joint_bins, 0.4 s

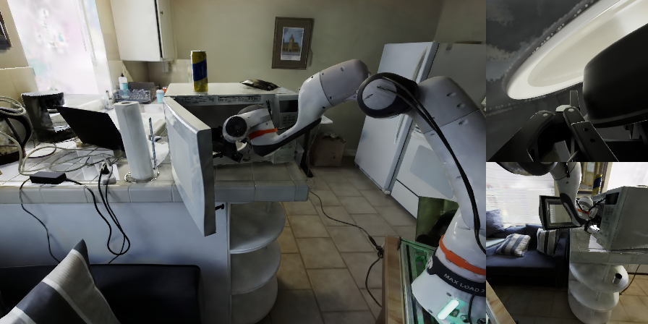R joints -19 44 16 -79 -97 132 134, 845 -227 411, 55 -73 -41, 83 41 39, 40. Camera 269 659 767, 45 -79 -42, -86 -51 2

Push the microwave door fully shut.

128 128 127 128 128 128 128 118
